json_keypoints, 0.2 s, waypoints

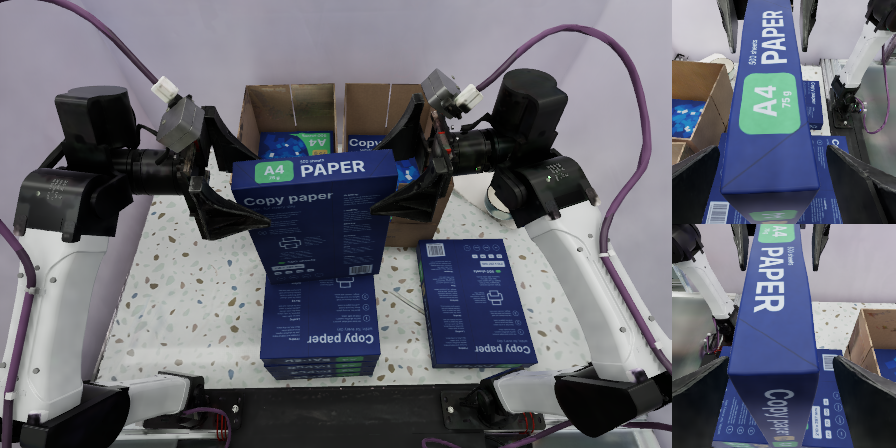R 241 -44 455, -10 99 -3, 99 10 -2, 86. L 225 105 455, 8 -99 -12, -100 -8 2, 87. Camera -80 -1 851, 54 1 -84, 0 -100 -2
{"right": {"points": [252.9, -163.8, 459.0, 188.2, -49.7, 456.6, 294.0, -39.2, 454.2]}, "left": {"points": [215.5, 223.9, 470.1, 171.3, 101.0, 456.4, 277.9, 109.4, 454.2]}}

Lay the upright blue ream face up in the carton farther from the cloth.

{"right": {"points": [247.0, -150.9, 457.9, 202.3, -35.3, 445.1, 268.9, -29.1, 443.9]}, "left": {"points": [214.2, 213.7, 470.6, 190.7, 94.0, 445.0, 257.9, 100.0, 444.2]}}
